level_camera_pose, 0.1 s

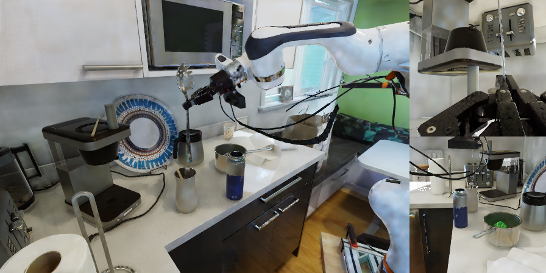R -62 141 662, -84 49 -24, 27 -1 -96, 5. Camera 550, 0 36 93, 100 1 0
R484535415416549476527499404005

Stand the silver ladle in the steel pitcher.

R480536414417550477527500404000
